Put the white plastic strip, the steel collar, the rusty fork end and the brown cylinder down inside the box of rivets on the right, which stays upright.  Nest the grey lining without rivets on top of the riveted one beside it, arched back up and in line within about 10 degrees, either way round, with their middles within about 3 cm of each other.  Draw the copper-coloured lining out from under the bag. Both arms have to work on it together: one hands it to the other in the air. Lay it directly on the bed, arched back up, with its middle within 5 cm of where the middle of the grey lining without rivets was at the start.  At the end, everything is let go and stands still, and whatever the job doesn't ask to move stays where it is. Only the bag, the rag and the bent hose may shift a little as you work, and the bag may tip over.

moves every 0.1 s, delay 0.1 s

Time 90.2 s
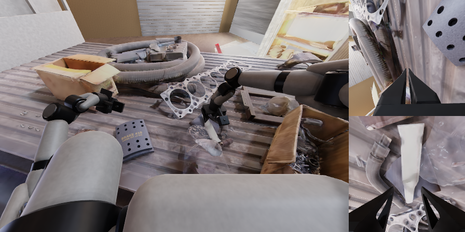C546 R550625356500600501402500479061e588534297 L431600367532571563468571437005e426589252

R497517499
R498511501
R497504502
R497501502
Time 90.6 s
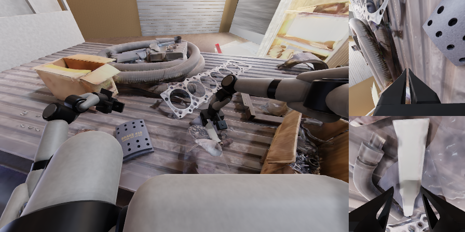C546 R550631356500600500402500478061e587538298 L431600367532571563468571437005e426589252

R498499502501501500460
R498499502501500500460
R498499501500500500460
R498499501500500500468
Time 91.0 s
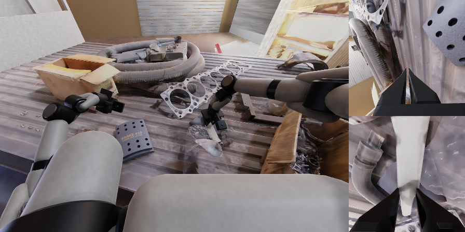C546 R550631356500600500402500479032e587538298 L431600367532571563468571437005e426589252

R499499501500500500468
R499499500500500500468
hold
hold
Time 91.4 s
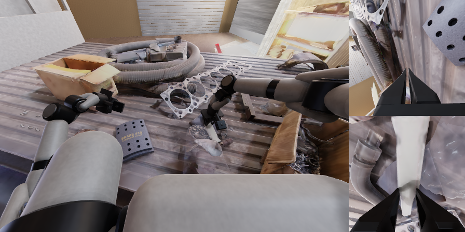C546 R549630356500600500402500479032e587537298 L431600367532571563468571437005e426589252

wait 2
R500494500500502500490
R500488500500503500490
R502471502501507499490
R504457503501511499490
R506441502502515499490
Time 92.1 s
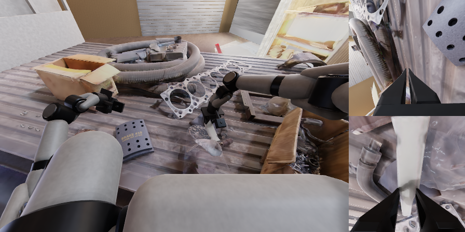C546 R548622355499600498401498488032e588531296 L431600367532571563468571437005e426589252

R511433501502517498490
R520432493502519498490
R527435489502521499490
R540446478501521499490
